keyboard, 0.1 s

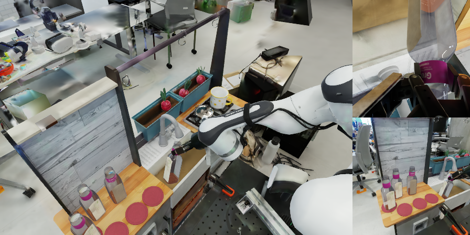R 2 840 621, -72 69 10, -52 -44 -73, 39. Camera 919, 0 71 71, 100 0 0

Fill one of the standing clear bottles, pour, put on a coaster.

> d2 f1 w3 k1 j1 x39
